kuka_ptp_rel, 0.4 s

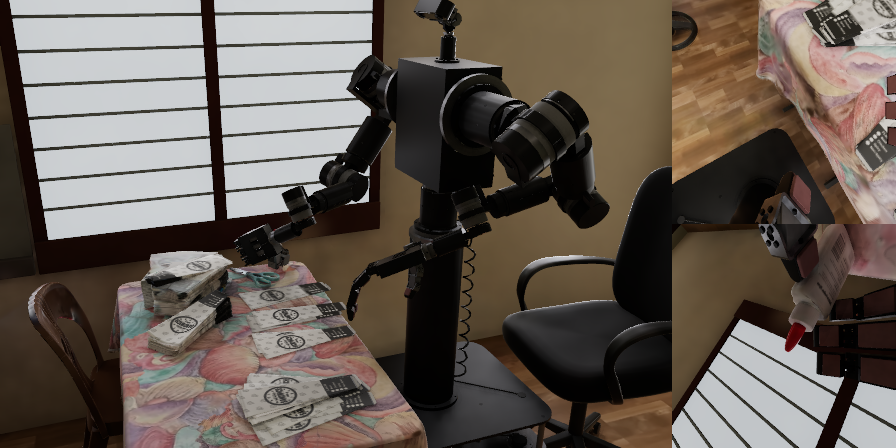R joints 128 -98 -120 -50 -48 82 -8, 410 -439 72, -26 -35 -90, 34 -91 25, 44, tips -29 91 160, -20 150 176, -37 155 138, -34 175 112. L joints 126 114 102 109 148 20 80, 206 170 113, -3 -69 -72, -82 -40 42, 117, tips -33 -92 164, 55 -216 210, 50 -244 186, 47 -261 153. Camera 947 1677 957, -32 -88 -34, -94 34 0

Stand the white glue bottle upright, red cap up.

R: PTP_REL {A1 0.25, A2 -0.34, A3 -0.05, A4 0.73, A5 -0.11, A6 0.18, A7 0.70}
R: GRIP(75.1)
R: SET_thumb({thumb_x 1.0, thumb_y -0.1, thumb_z 1.0})
R: SET_index({index_x 3.2, index_y 14.8, index_z 13.6})
R: SET_middle({middle_x 18.2, middle_y 33.0, middle_z 27.3})
R: SET_ring({ring_x 19.1, ring_y 33.5, ring_z 25.5})
L: GRIP(116.9)
